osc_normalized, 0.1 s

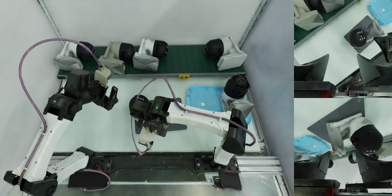R 190 -14 175, 28 4 -96, 32 94 14, 76. L 239 190 280, 65 -46 -61, -59 -80 -3, 85. Camera -175 8 951, 51 2 -86, 1 -100 -2

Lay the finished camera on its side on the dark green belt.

[0.017, -0.007, 0.009, -0.024, -0.004, 0.024, -0.76, 0.000, 0.000, 0.002, 0.000, 0.000, 0.000, -0.99]
